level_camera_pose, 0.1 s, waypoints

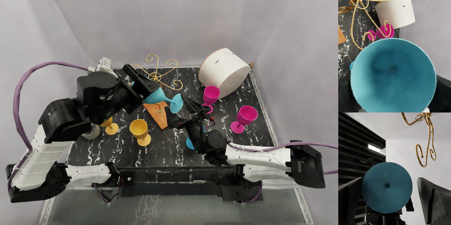R 13 495 332, -37 -25 90, -62 79 -3, 88. L -79 412 324, 42 38 82, 62 -79 5, 82. Camera 852, -2 86 51, 100 3 0
R503624333463475590438579497088 L480603331542538582562421505082

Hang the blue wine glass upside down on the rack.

R503623334460474588438578495088 L481603331542538583562422505072
